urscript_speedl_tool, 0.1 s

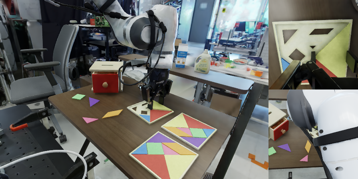R 97 303 534, 0 100 0, 78 0 62, 59. Camera 318, 2 41 91, 100 -4 0

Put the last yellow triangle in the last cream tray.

speedl(in_tool([0.005, 0.003, -0.002, -0.01, 0.00, 0.06]), a=5)
rq_move(48)
